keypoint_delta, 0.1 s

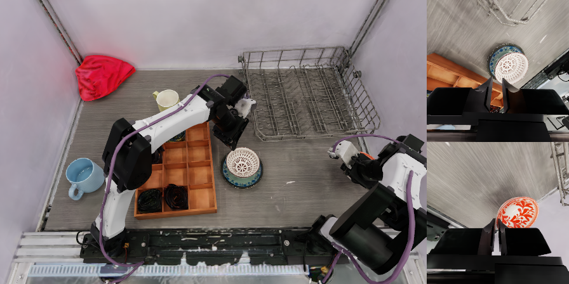R 437 768 302, -14 92 36, 59 -22 78, 4. L 48 743 415, 40 91 7, 69 -25 -68, 20. Camera 855, -1 87 50, 100 2 0

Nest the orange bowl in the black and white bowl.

R466472502497496506487496502 L461475517510494507514492512
